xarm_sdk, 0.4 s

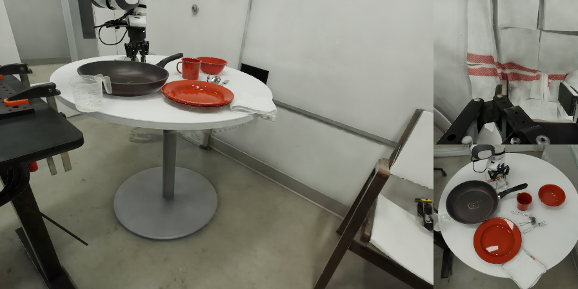R 665 226 25, 3 1 -100, 96 29 3, 59. Camera 26 -760 307, 69 51 -51, 65 -75 13
arm.set_servo_cartesian([665.1, 225.7, 24.9, 178.5, -0.1, 107.1])
arm.set_gripper_position(570)

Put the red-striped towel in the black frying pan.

arm.set_servo_cartesian([659.7, 223.4, 46.6, 180.1, 0.1, 107.1])
arm.set_gripper_position(181)
